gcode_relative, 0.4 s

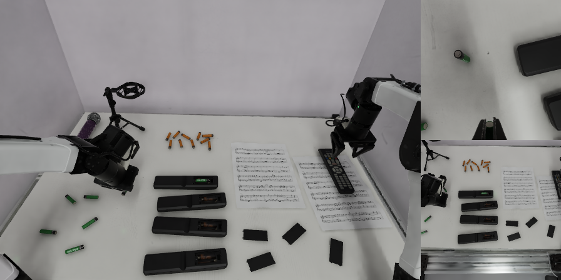R 439 -427 93, 4 0 -100, -5 100 0, 62. L 318 244 75, 45 -8 -89, -23 -97 -3, 9. Camera -176 7 670, 76 0 -65, 1 -100 2

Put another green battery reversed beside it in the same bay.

T2 G91 G1 X8.7 Y-46.9 Z-0.8 A-0.2 B-2.0 C-16.0 S0.0
